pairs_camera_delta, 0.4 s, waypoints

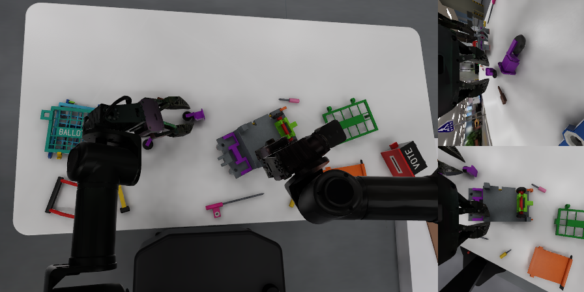R 114 44 818, -13 12 98, 45 89 -4, 16. L -76 -81 831, 65 -12 75, -29 -95 10, 40. Camera 843, 18 -16 -97

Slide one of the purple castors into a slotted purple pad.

R: position x=-2 y=+1 z=+6 rotation rx=+0.0 ry=+0.1 rz=+0.1 grip=-16 | L: position x=+9 y=+0 z=+11 rotation rx=-0.2 ry=+0.1 rz=+0.1 grip=-1
